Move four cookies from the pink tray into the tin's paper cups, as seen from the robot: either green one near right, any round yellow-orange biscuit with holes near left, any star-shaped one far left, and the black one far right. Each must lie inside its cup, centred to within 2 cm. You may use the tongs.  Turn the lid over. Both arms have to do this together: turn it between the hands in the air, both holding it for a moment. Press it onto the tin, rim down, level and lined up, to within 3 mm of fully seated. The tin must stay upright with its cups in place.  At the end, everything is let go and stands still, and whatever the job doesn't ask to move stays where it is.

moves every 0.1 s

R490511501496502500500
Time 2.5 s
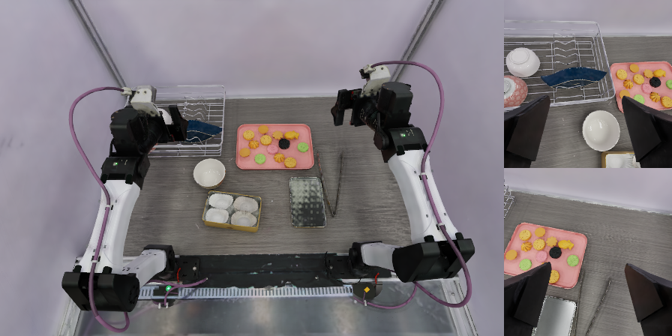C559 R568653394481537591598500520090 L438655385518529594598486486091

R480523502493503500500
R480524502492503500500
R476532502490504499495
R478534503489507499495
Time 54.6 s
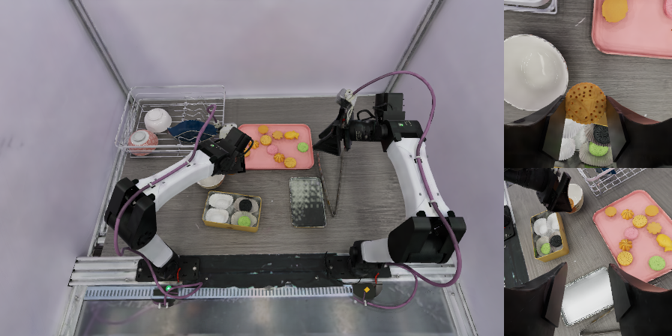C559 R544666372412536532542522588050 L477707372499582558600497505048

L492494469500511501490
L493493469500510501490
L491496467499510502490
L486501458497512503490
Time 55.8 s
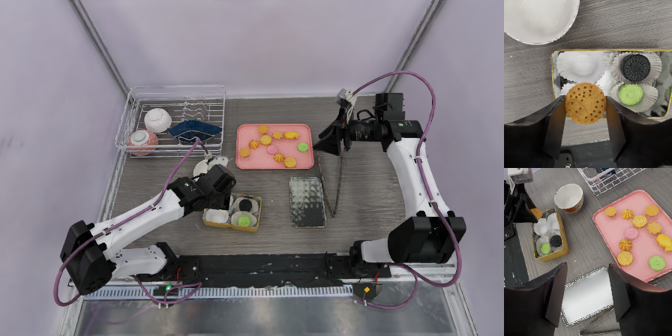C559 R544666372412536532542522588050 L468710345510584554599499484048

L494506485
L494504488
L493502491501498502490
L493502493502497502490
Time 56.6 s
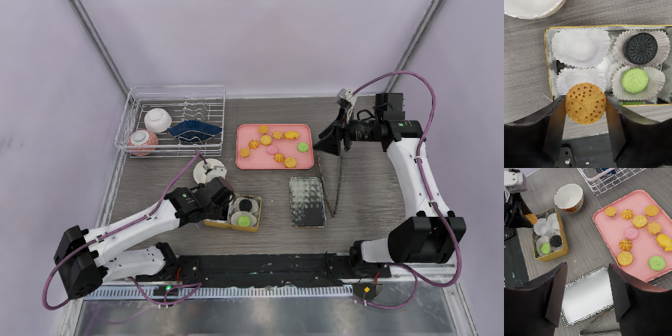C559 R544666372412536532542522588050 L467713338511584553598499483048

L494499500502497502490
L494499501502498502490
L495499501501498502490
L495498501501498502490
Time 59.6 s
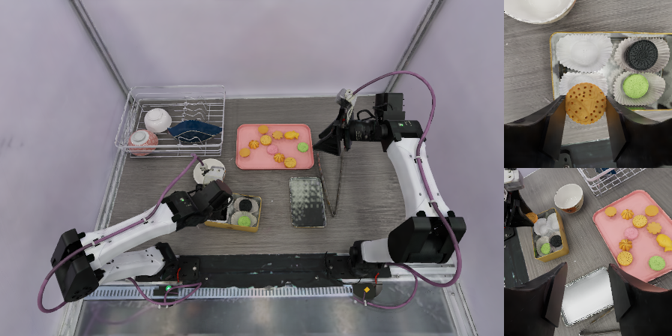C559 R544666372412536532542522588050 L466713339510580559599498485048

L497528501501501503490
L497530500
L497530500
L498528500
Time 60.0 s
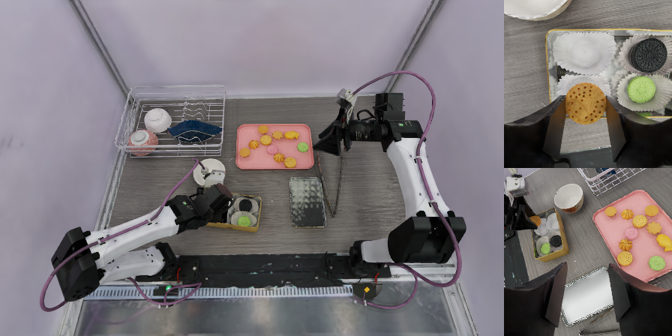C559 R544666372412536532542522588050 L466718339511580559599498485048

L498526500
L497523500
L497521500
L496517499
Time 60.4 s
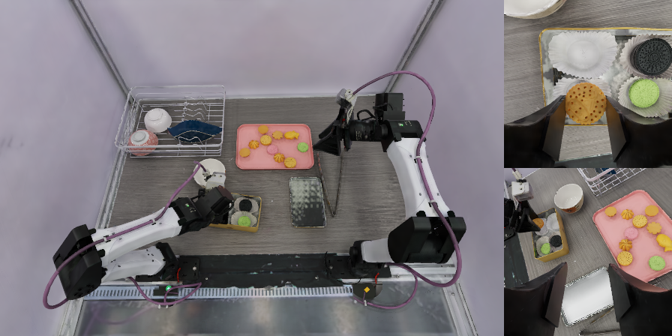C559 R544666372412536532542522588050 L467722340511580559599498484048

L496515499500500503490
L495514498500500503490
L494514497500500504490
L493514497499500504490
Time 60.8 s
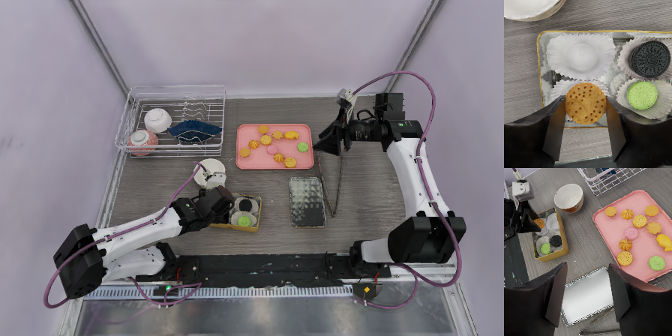C559 R544666372412536532542522588050 L467722340512579560599497485048

L493514496499500504490
L494512496499500504514
L496507498500500503505
L499502500
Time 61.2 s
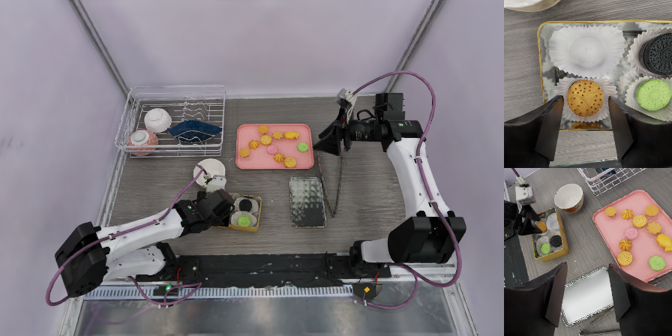C559 R544666372412536532542522588050 L466725339509580559599501484055

hold
hold
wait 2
L500484499
L500466499
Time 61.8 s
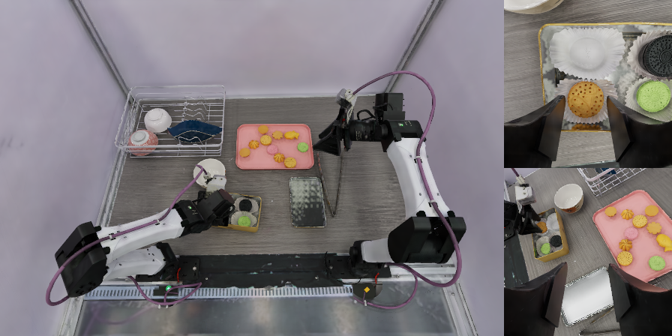C559 R544666372412536532542522588050 L465725339508580559599502485053

L508449509498502500500
L520435521499503499500
L525446529498504500500
L524467529494505502500
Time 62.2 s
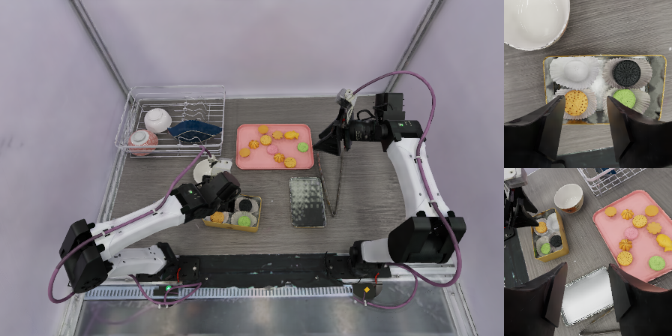C559 R544666372412536532542522588050 L473708347510578562599500483053

L522483527492506504500
L516489518492505502500
L520486522494506500500
L521485526495506499500
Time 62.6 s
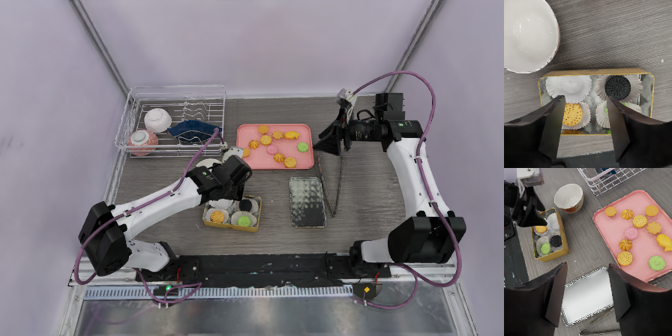C559 R544666372412536532542522588050 L478706354508582557598504480053

L525485534495506499500
L521488527496505498500
L519490527496506498500
L519492529496506498500
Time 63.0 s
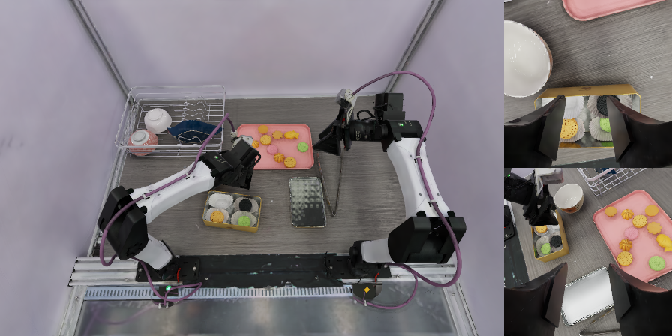C559 R544666372412536532542522588050 L484705363508583554597505477053

L523491538497506497500
L519492531497505497500
L517495531497506497500
L518496533497506496500
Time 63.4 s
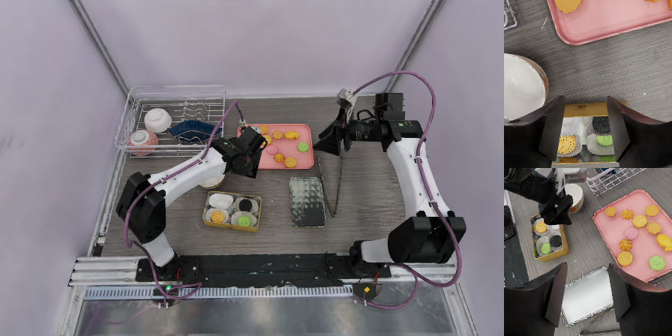C559 R544666372412536532542522588050 L490706373509585552596506474053

L520497542498506496500
L516497533498505497500
L514500532498506497500
L514500534498507496500
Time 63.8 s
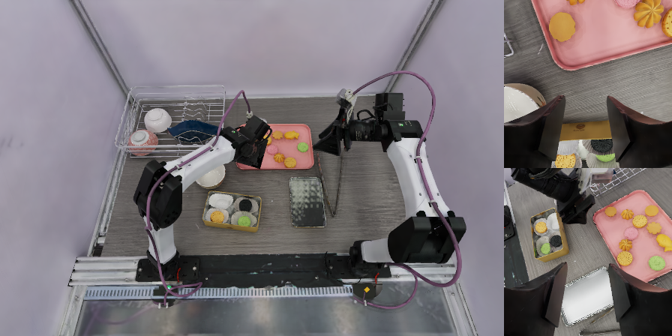C559 R544666372412536532542522588050 L494709383511586551595506471053

L515502542498507495500
L511501534498505496500
L509505533498506496500
L510506533498507496500
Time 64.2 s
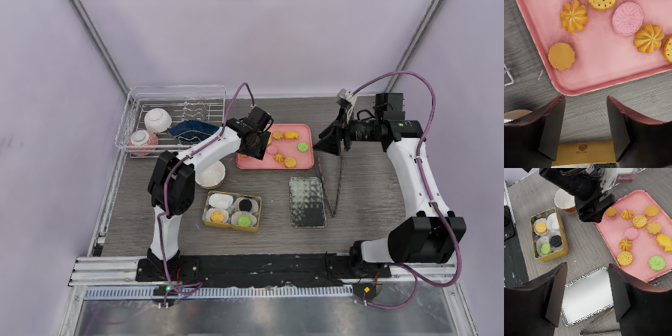C559 R544666372412536532542522588050 L497714394512586549594505468053

L512507540499507495500
L508505533499505496500
L504509531498505496500
L504508530499506496500
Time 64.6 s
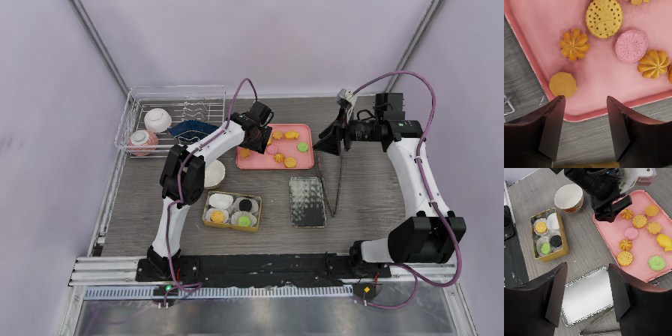C559 R544666372412536532542522588050 L499719404514587547593505465053

L505507532500506495500
L503508529499506496500
L502504522499505496500
L504499519500505495500
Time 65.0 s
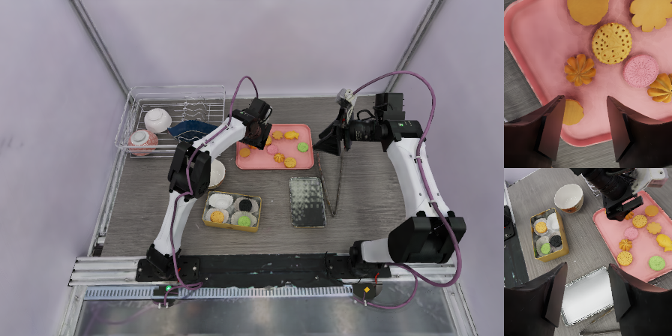C559 R544666372412536532542522588050 L499725412515587547592505462053

L504497515500504495500
L503496514500504495500
L502497514500503495500
L501498513500503495500
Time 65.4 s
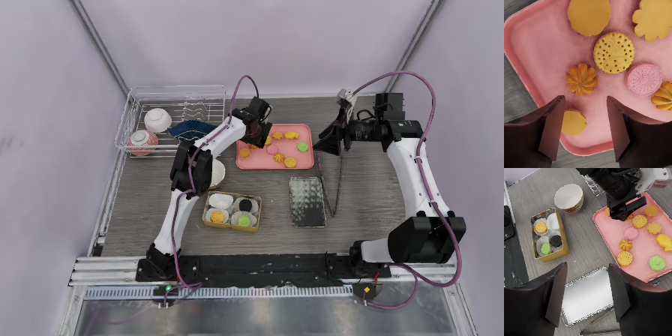C559 R544666372412536532542522588050 L499727414516587546592504460053

L502497512500503495500
L503496513500503495500
L504495514501503495500
L504493511501503495506
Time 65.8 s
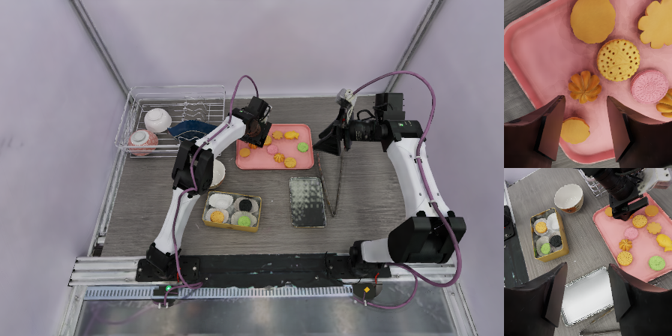C559 R544666372412536532542522588050 L499729416516587546591504459053

L503492508500502496507
L503490507500502495506
L503490507500502495500
L502492504500502496500
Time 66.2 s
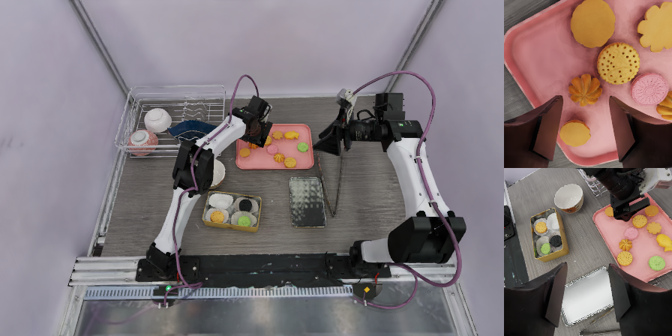C559 R544666372412536532542522588050 L499729417517587546591504459059

L502492504500502496500
L502492504500501496500
L502493503500501497500
L501497501
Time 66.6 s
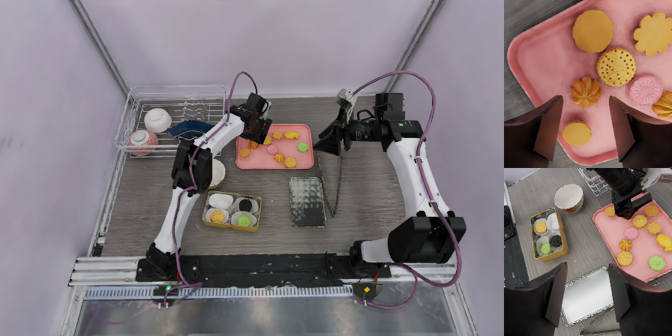C559 R544666372412536532542522588050 L499726419521586546591501458059

L501501498
L500503497
L500503497
L500503498
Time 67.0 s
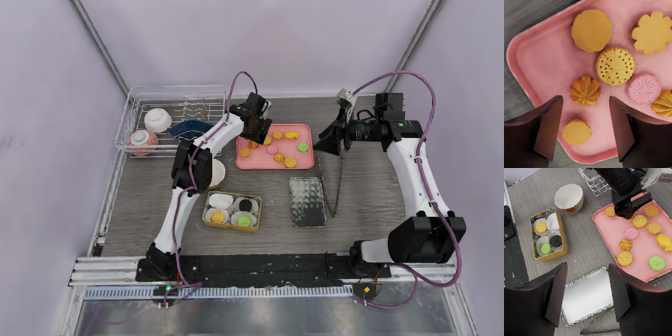C559 R544666372412536532542522588050 L499726418521586546591500458059

L500502499
L500502499
L500502499
L500502499
L500502499
L499502499
L499502500
L499502500
L499502499
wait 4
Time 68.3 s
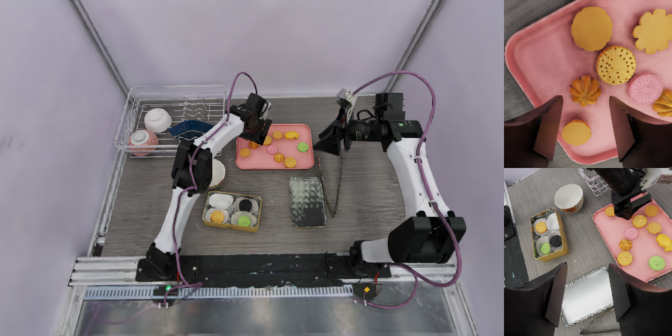C559 R544666372412536532542522588050 L499727418521587545591500458059

hold
L501498501
L501498501
L501497502
L501504503
L501511504
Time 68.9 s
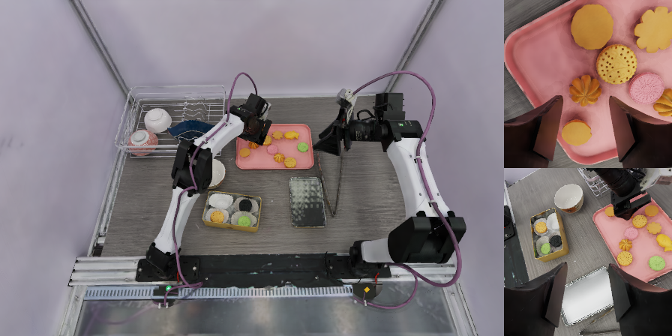C559 R544666372412536532542522588050 L499728418521587545591500458059

L501516503
L501520503
L501517502
L502512504
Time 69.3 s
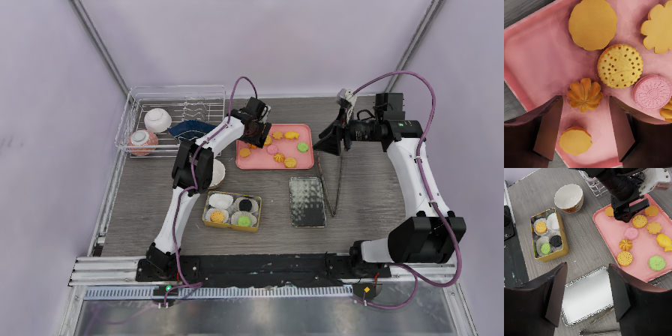C559 R544666372412536532542522588050 L499732418521587544591500458059

L502507504
L502504504
L502504503
L501505502
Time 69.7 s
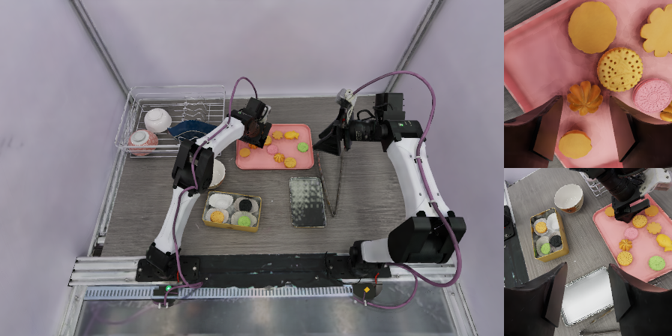C559 R544666372412536532542522588050 L499732418521587545591500458059

L501505501
L500504501
L500504500
L499504499
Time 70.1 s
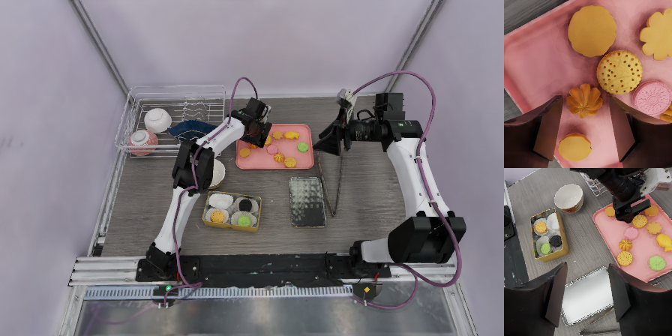C559 R544666372412536532542522588050 L500732419522586546591500458059

L500504498499500501473
L499503498499500501473
L499503498499500501479
L497503498498500501489
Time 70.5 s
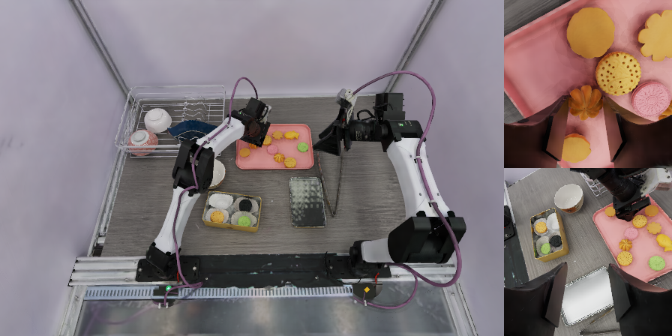C559 R544666372412536532542522588050 L500732419522586546591499457043

L498503498498500501489
L498503498499500501489
L499488500501500500490
L500473502504500498490
L501455503507500496490
L502438504510500495490
L501421502513500493490
L501423502513500494490
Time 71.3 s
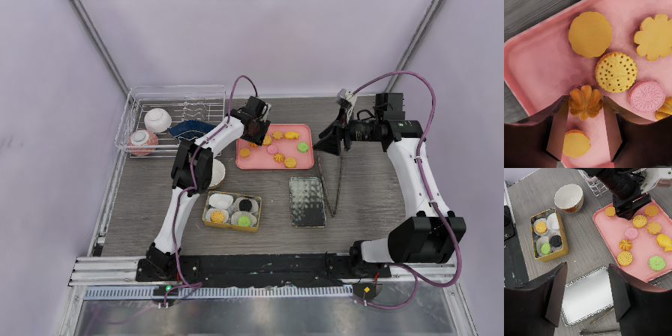C559 R544666372412536532542522588050 L500728419523584548591499457043

L500414499514499493490
L495427487511497494490
L487442472507495496490
L483453466505494497490
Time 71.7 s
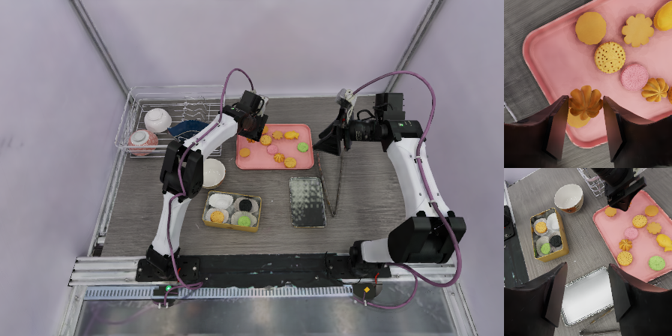C559 R544666372412536532542522588050 L497717414524582551591499458043

L483457465505493497490
L487460467505492497490
L487465463504492497490
L493466474505493497490
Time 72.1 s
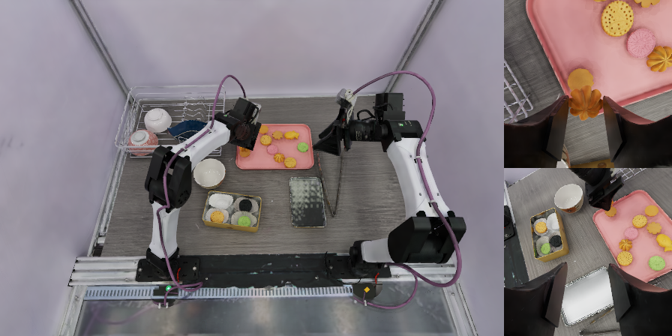C559 R544666372412536532542522588050 L491714402520584550593499463043

L491468473505493497490
L489470471504492497490
L484474461502491498490
L489472471503492498490
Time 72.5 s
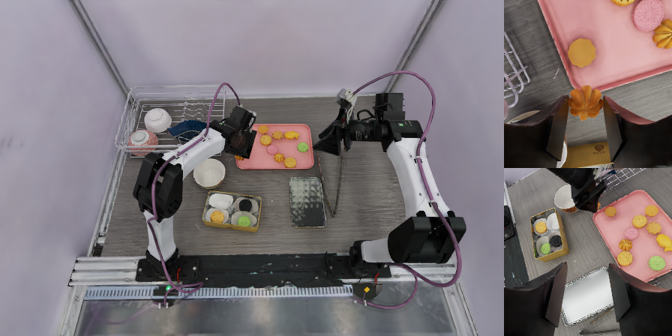C559 R544666372412536532542522588050 L486713393517586549595500468043

L489472471503492498490
L486475467502492499490
L480481456500491500490
L484480465501493500490
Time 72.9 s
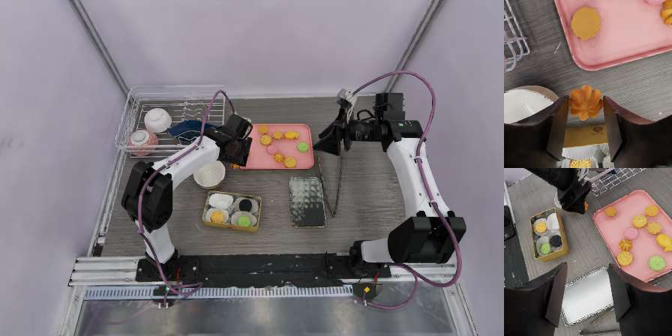C559 R544666372412536532542522588050 L482712383514587548596500473043

L485479466501492499490
L484481465500492500490
L479486456498491501490
L483485464499493501490
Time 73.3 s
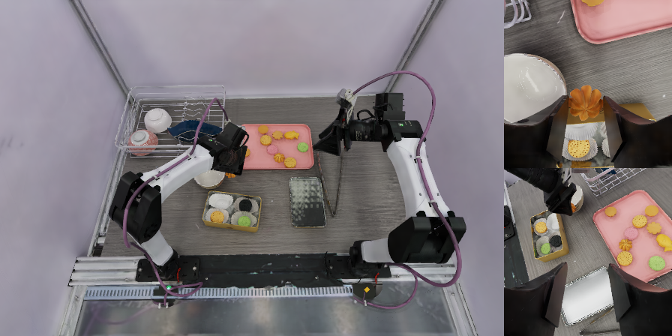C559 R544666372412536532542522588050 L478711373511588546597500477043

L483488465500493500490
L483492466501494500490
L481498463501494500490
L483496467501495500490
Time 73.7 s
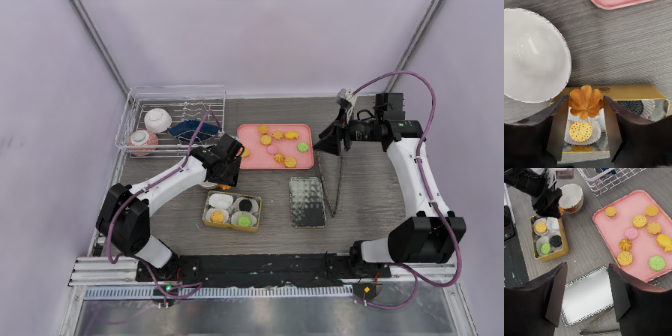C559 R544666372412536532542522588050 L474713363508589544598501480043

L489491480503495499490
L491491485503496499490
L492494486503496500490
L491496485503497500490
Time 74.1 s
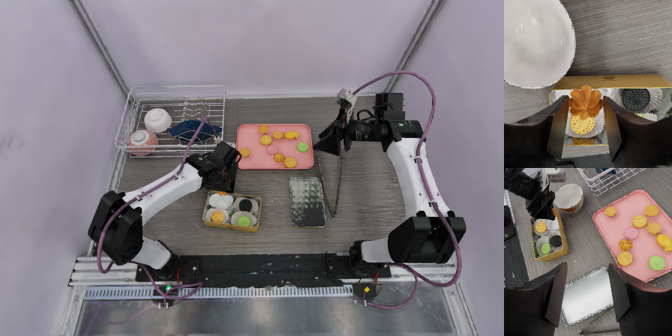C559 R544666372412536532542522588050 L471715358507590543598501482043

L492494487504497500490
L494492491504497499490
L495491493505497498490
L495492494505497498490
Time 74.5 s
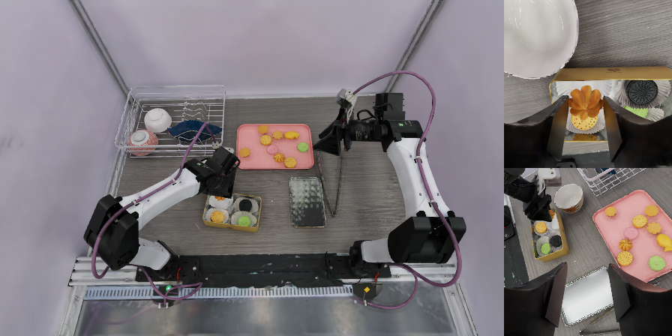C559 R544666372412536532542522588050 L469716355506590543598501482043

L495493493505498498490
L497491496505498498490
L499489499505498498490
L500488501505498498490
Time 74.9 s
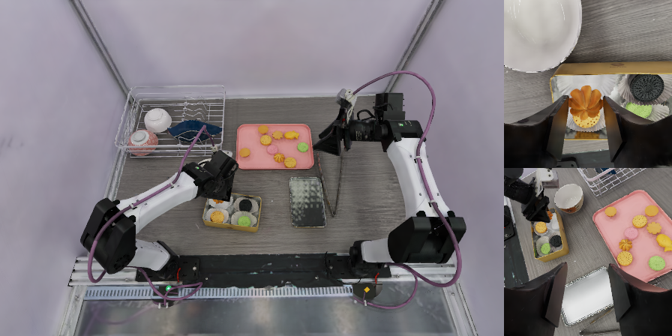C559 R544666372412536532542522588050 L468717353506590543598501482043

L500488501505498498490
L500488501505498498490
L500488501505498498490
L499489501505498499490
L498494501503498500490
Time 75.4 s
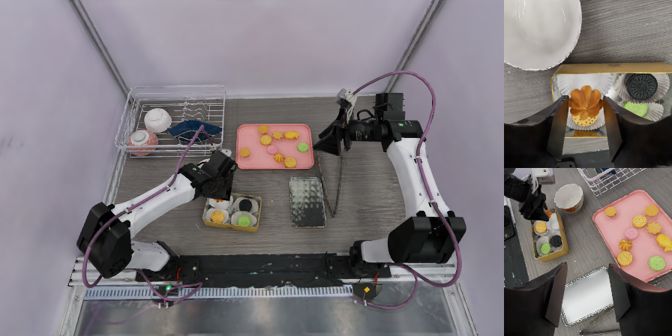C559 R544666372412536532542522588050 L469714353508588547599500483043

L498499501
L498502500
L499502499
L499502499
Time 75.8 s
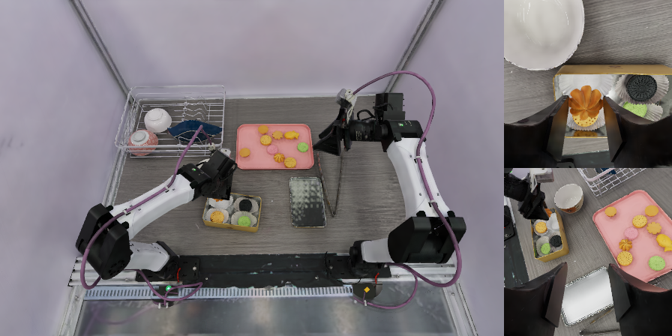C559 R544666372412536532542522588050 L468714354507588548599500484043

L500502499
L500502499
L500502499
L500502499
L500502499
L500502499
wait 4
L500504501
L500508503
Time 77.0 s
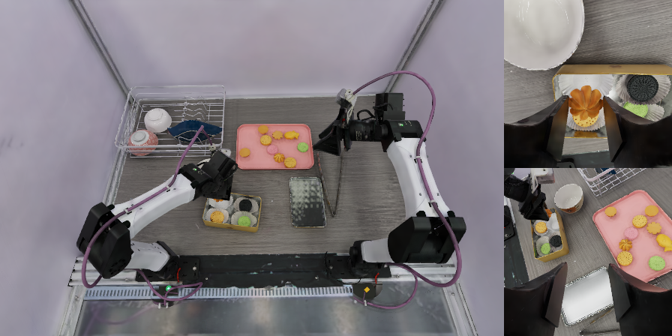C559 R544666372412536532542522588050 L468715353507588547599501484043

L500518503
L500526503
L501526504
L503521507503499497490
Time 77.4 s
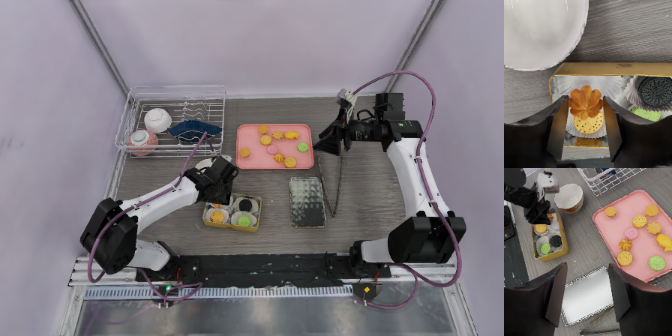C559 R544666372412536532542522588050 L467722352504590544599503484043

L506514510504499496490
L506511511504500496490
L505508510504500497490
L504507508503500497490
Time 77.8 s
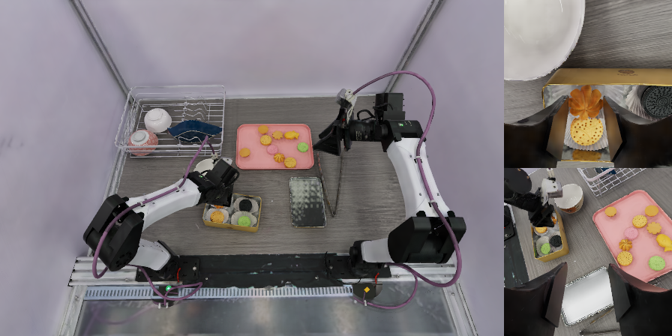C559 R544666372412536532542522588050 L468726352505589545599503484043

L504503507503500497490
L503501507503500497490
L502501505502500498490
L502501504
